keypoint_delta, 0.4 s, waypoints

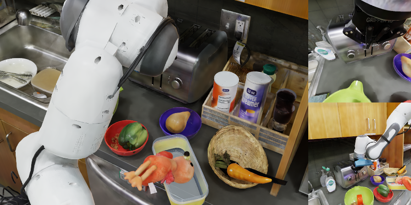R -8 836 1101, 17 93 32, 68 12 -72, 0. Camera 978, 0 68 74, 100 0 0

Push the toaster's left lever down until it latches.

R497541497490498507497500502
